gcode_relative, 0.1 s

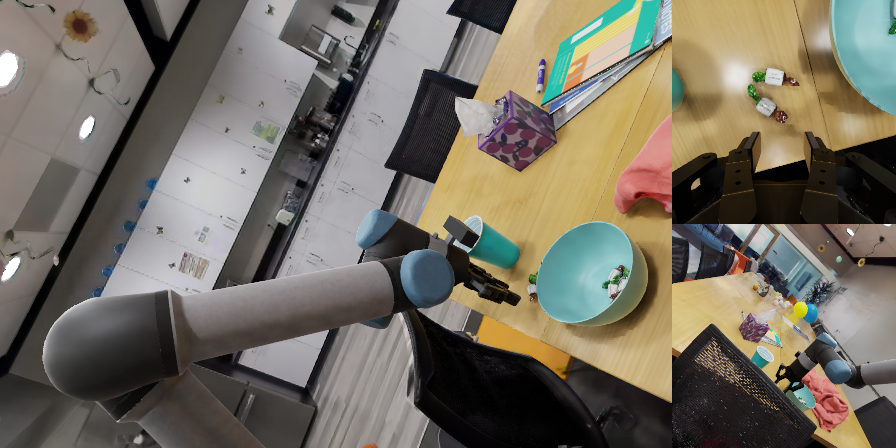R 500 10 70, 0 0 -100, -76 -64 0, 39. Camera 74 -546 568, 57 79 -21, 23 -40 -89

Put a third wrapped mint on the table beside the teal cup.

G91 G1 X-0.1 Y0.2 Z4.4 A0.2 B0.1 C-3.6 S38.8
